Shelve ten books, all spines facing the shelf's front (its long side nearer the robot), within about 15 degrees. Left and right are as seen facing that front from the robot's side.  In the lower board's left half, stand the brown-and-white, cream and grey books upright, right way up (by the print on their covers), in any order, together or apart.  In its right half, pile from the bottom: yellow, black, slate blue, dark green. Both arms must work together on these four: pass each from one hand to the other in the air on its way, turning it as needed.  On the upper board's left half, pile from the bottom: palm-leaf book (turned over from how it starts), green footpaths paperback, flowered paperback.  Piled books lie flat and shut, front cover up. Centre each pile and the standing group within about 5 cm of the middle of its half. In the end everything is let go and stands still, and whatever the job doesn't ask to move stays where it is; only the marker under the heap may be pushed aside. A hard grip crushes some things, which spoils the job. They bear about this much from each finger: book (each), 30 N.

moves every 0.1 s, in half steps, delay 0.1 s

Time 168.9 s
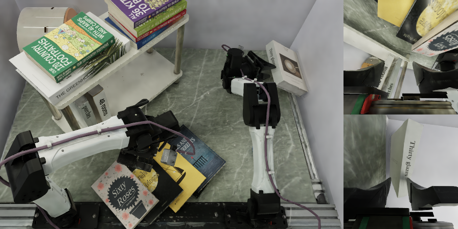C560 R612722434589514543511401510046 L474704341494594532472529408084

R547454496518506504500
R546454498518506504500
R546456498518506504500
R546456498518506504500
R546456498518506504500
R546456498518506504500
R546456498518506504500
R546456498518506504500
R546456498518506504500
R546456498518506504500
R546456498518506504500
R500500500500500500500
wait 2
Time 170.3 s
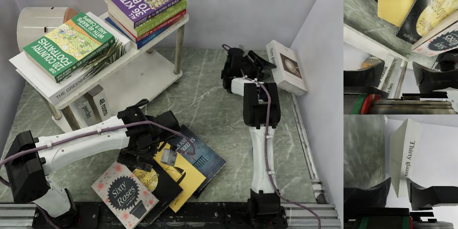C560 R613722434590514542510401511046 L474704341494594532472529409084

R498496503
R478490512508494503500
R480490513508494503500
R480490513522492507500
R480488513536490511500
R483488508532490513512
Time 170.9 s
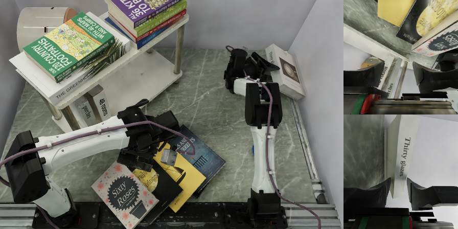C560 R615723433591514540510401511046 L474704341494594532472529409084

R486488503523490517512
R494472506517492518527
R500454507515494521519
R506452509514494523513
R501446517516490527500
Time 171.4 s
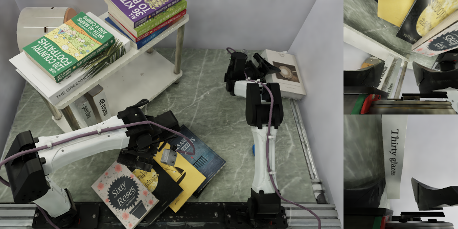C560 R617727430590519539517402507076 L474704341494594532472529409084

R490442527520488529500
R484440533521486530500
R485442535521486530500
R486440538523488531500
R487430539525488528500
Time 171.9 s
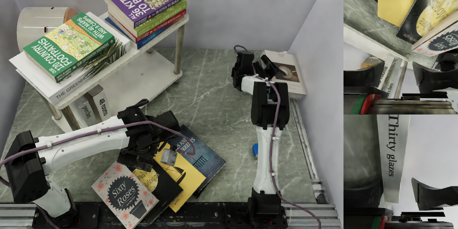C560 R621730428587531537530405509076 L474704341494594532472529409084

R487420544527490521500
R479424541526490519490
R472428541527488517490
R468432539525488513491
R467436538525488513481
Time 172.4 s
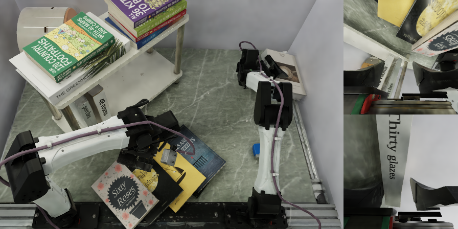C560 R623731428584539537539408507067 L474704341494594532472529409084

R467436538524488515481
R467434541527490514481
R469432542525490513481
R471432543526488511481
R467440541521486511481
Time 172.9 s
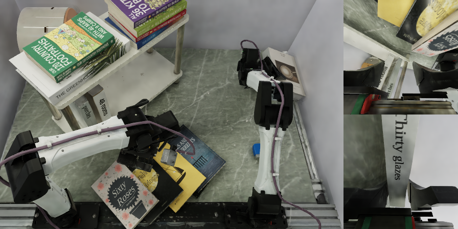C560 R623731428584541536542409504043 L474704341494594532472529409084

R466442540520486510481
R466442540520486510490
R466444540520484510490
R466442540520484510490
R467444538518486509490
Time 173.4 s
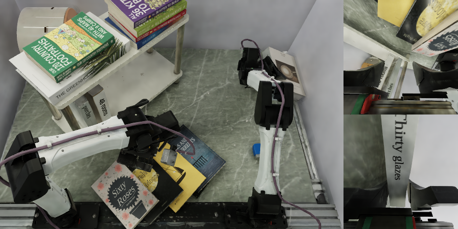C560 R623730429583541537543410504043 L474704341494594532472529409084

R475450532517490506490
R481460523513494501490
R490476513508498498490
R501488503
R507496500
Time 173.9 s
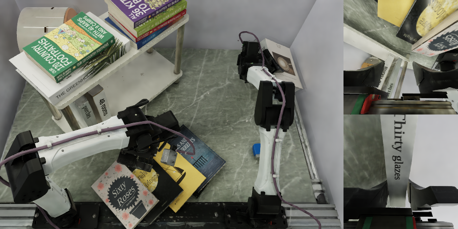C560 R619725433578543545548412501042 L474704341494594532472529409084

R507496500
R506498499
R506498499
R505500496
R505502496
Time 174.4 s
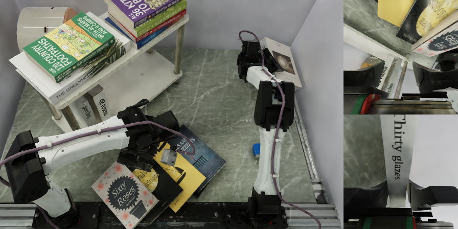C560 R618724434578542546548412499042 L474704341494594532472529409084

R503502495
R503504495
R502504497
R501506498
R499506497
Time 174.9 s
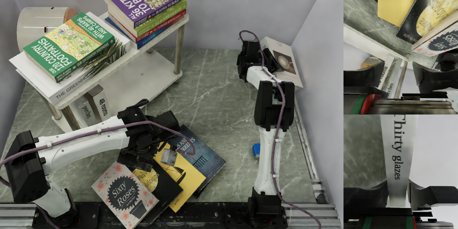C560 R619723434579541546547412498042 L474704341494594532472529409084

R498506499
R485500493496502500490 L505498489495492490500
R471494486494504501490 L508496479492484479500
R457480482492502505490 L511490474487480471500
R447468483495502508490 L513486468487478464500
R432452484504496517490 L514482471489478465500
R427434485513494525490 L511482474489478465500
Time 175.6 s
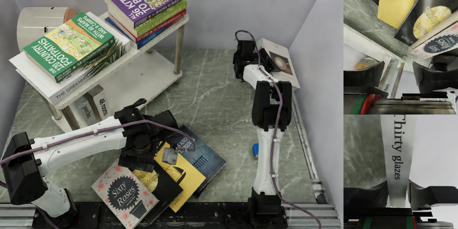C560 R614723432579543544547412502042 L475704338499596529481528406084

R431428485518494528490 L512486481491480469500
R423436483521490534490 L513488482490480470500
R417458479521486539490 L516486482491482469500
R420486476514484537490 L518486483491484469500
R415500470512482541490 L518484483491482466500
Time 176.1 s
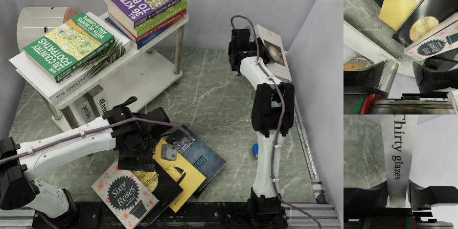C560 R601707431571546554558419493042 L475702335508596526495526404084

R409504472515480545490 L519482481492480464500
R422508475512484541490 L518484486491482469500
R414500475516484543490 L521482485492482467500
R409494476520482543490 L522480483491482466500
R420504476516484538490 L523482486491484469500
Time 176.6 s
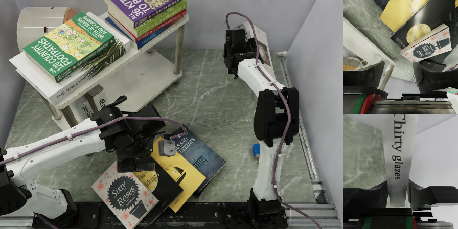C560 R588704427557551564572431491042 L475700332517596523507523403084

R415500478522482540490 L521478485491482466500
R408492485527482543490 L524478484490482463500
R421498486523486538490 L522482488492484467500
R411492487530484540490 L523478486491484466500
R404490487534484540490 L526474485492482464500
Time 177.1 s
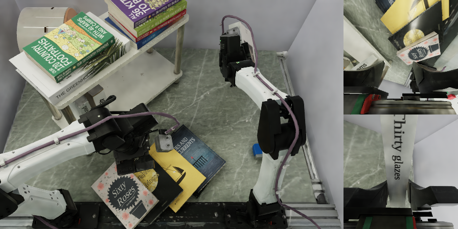C560 R575701422542552574583446490042 L475698329526594522519517403084

R421498486527486536490 L526478488491486469500
R412492485533484537490 L526476485491484466500
R410486486538482540490 L527474486490482463500
R424494486533484535490 L525478490492486467500
R419490482537484535490 L526472488492484464500
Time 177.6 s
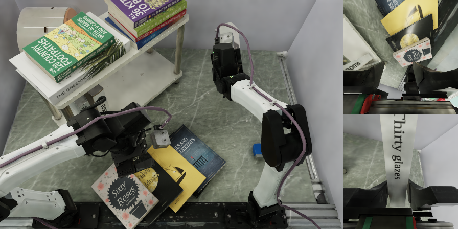C560 R562700417529544585591461489042 L476695326535591521530510405084

R410484482543482536490 L529470487491484461500
R429492482535484531490 L527474491492486467500
R425490472538482533490 L527470491491486466500
R426482468544482535490 L528468489490484463500
R441486470538484530490 L526472493492488467500
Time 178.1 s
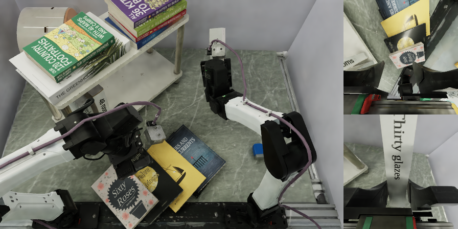C560 R550701412517531594596475490042 L477693324544587521539502408084

R438486459538482530490 L525470490492486464500
R439482455539480532490 L527466491492486464500
R448486451536482529490 L529468492492488467500
R451490443534480528490 L529466492492488467500
R447488438534476528490 L528466494492488464500
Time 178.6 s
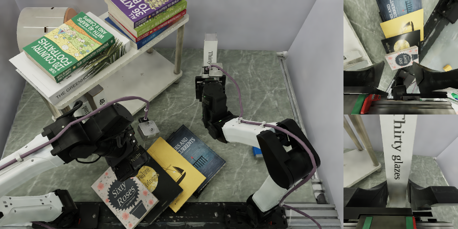C560 R540702401505514599599489497042 L477690321552582522548493413084

R452490433531476526490 L526468493492488464500
R449490426528472522490 L526466493492488464500
R445486426527470521490 L528462494492488464500
R444486423525468520490 L528462494493488465500
R438486421523462517490 L526462495492488464500
